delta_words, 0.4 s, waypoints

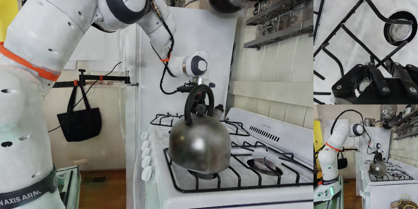R 218 200 724, -2 100 -3, -49 1 87, 31. Camera 290, 0 17 99, 100 -3 0

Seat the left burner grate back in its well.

R right 20 down 4 away 40 tipaway 2 ccw 19 tipright 1 close 31
